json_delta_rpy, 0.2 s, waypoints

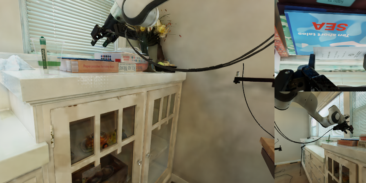R 904 -82 134, 73 -10 -68, 15 99 1, 71. Camera 396 509 63, 42 -89 -20, -90 -44 6

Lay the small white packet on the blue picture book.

{"arm": {"position": {"x": 45.5, "y": 11.1, "z": -11.0}, "rotation": {"roll": -0.4, "pitch": 0.8, "yaw": 1.4}, "grip": 0.34}}
